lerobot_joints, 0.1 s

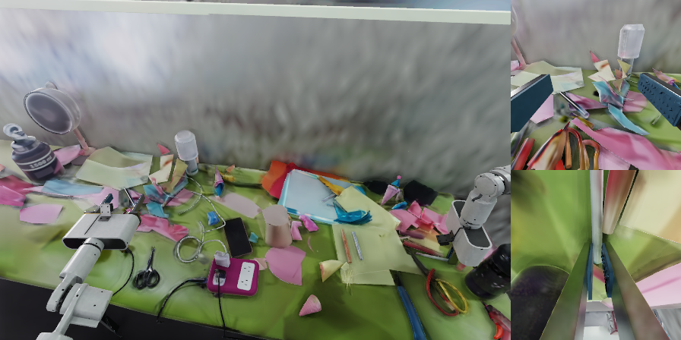R joints -18 46 -5 -52 79 74 -62, 443 -621 16, -6 -21 -98, 96 -28 0, 8. L joints -79 -98 97 -103 35 11 -26, 579 412 146, 99 0 -13, 0 -100 -1, 94. Torso joints 255. Base. Camera 56 -1 730, 75 0 -66, 0 -100 0
{"right_j1.pos": -17.6, "right_j2.pos": 46.1, "right_j3.pos": -4.9, "right_j4.pos": -51.9, "right_j5.pos": 78.6, "right_j6.pos": 74.4, "right_j7.pos": -61.7, "right_grip.pos": 9, "left_j1.pos": -78.9, "left_j2.pos": -97.6, "left_j3.pos": 97.1, "left_j4.pos": -103.1, "left_j5.pos": 34.9, "left_j6.pos": 11.4, "left_j7.pos": -25.7, "left_grip.pos": 100, "t1.pos": 255.1, "forward.pos": 0.0, "left.pos": 0.0, "turn_left.pos": 0.0}

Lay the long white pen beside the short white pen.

{"right_j1.pos": -16.9, "right_j2.pos": 45.8, "right_j3.pos": -5.0, "right_j4.pos": -52.9, "right_j5.pos": 78.6, "right_j6.pos": 75.4, "right_j7.pos": -61.6, "right_grip.pos": 0, "left_j1.pos": -78.9, "left_j2.pos": -97.6, "left_j3.pos": 97.1, "left_j4.pos": -103.1, "left_j5.pos": 34.9, "left_j6.pos": 11.4, "left_j7.pos": -25.7, "left_grip.pos": 100, "t1.pos": 255.1, "forward.pos": 0.0, "left.pos": 0.0, "turn_left.pos": 0.0}
